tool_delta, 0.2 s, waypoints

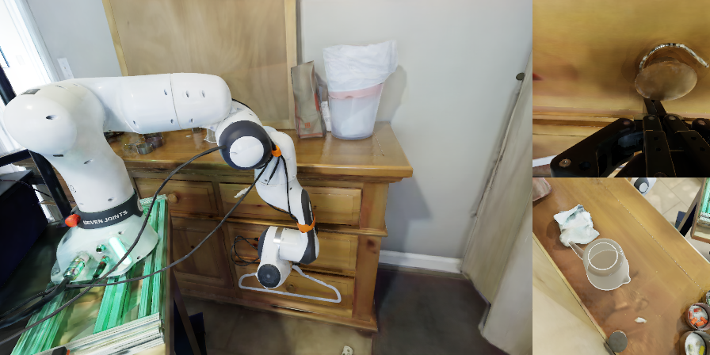R 15 782 807, 18 58 80, 98 0 -22, 3. Camera 352, -4 45 89, 100 9 0

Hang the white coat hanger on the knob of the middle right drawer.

R490501513504503500497
